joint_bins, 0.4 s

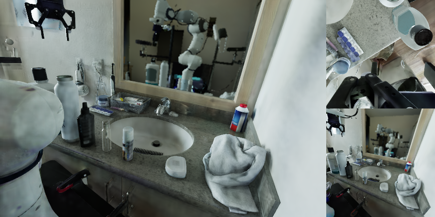R joints 27 -28 15 -123 10 101 -28, 291 320 371, 5 10 -99, -92 40 0, 72. Camera -43 -355 389, 81 46 -38, 53 -85 10

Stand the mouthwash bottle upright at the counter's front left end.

128 128 128 128 128 128 128 209
